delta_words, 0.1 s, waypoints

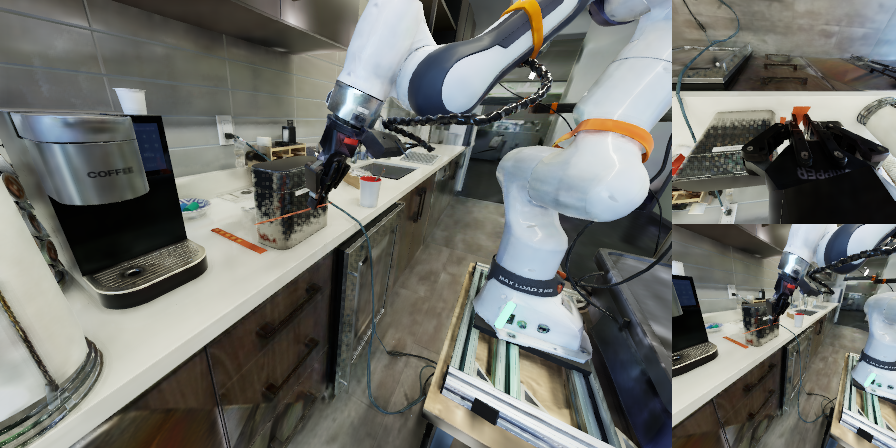R -32 170 496, -33 94 9, -49 -9 -87, 17. Camera 354, 2 40 91, 100 -5 0

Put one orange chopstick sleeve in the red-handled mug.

R right 78 up 76 away 15 tipnear 9 cw 3 tipright 11 close 17
